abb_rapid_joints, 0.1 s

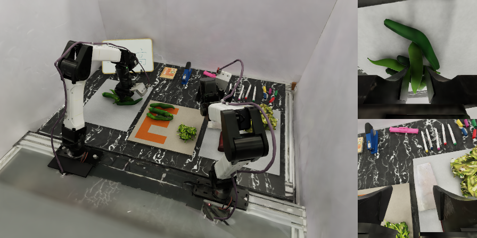R joints 28 73 36 11 28 21, 360 -195 142, 93 -5 -37, -11 -98 -14, 88. L joints -9 116 84 -60 4 87, 366 268 32, -2 -7 -100, -100 9 2, 29. Camera -427 -285 829, 66 21 -72, 30 -95 -1
T_ROB_R: MoveAbsJ [27.5,73.0,36.4,10.8,27.8,21.5], vmax, fine, tool0;
T_ROB_R: g_MoveTo 87.8;
T_ROB_L: MoveAbsJ [-9.1,115.6,84.0,-60.2,4.1,86.5], vmax, fine, tool0;
T_ROB_L: g_MoveTo 28.7;

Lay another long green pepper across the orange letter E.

T_ROB_L: MoveAbsJ [-9.0,115.2,83.7,-59.6,4.7,86.5], vmax, fine, tool0;
T_ROB_L: g_MoveTo 29.0;
